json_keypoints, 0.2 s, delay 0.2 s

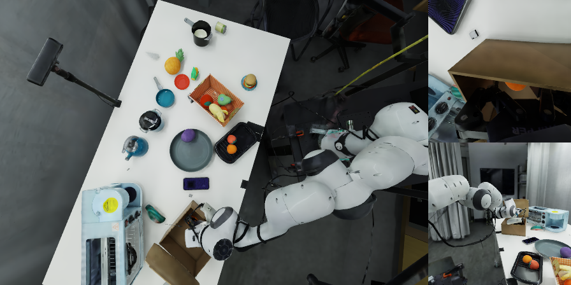R 839 264 52, 43 4 -90, -57 78 -25, 68. Camera 668 -52 886, -2 -10 -99, -98 18 0
{"arm": {"points": [787.0, 259.5, 159.8, 864.4, 229.1, 62.7, 813.9, 298.4, 41.0]}}

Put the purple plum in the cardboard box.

{"arm": {"points": [785.8, 259.9, 164.3, 863.5, 230.1, 67.2, 812.8, 299.2, 45.7]}}
